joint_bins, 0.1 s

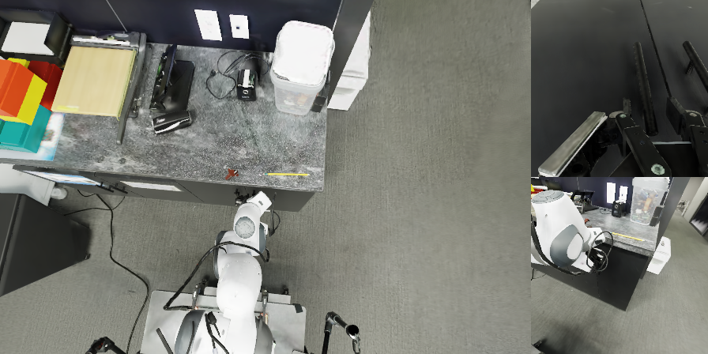R joints -7 67 3 -90 -20 184 12, 750 -9 -155, 46 3 -89, -5 100 1, 40. Camera 538 -96 1039, 25 4 -97, 14 -99 0

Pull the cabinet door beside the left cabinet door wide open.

128 128 128 128 128 128 128 121
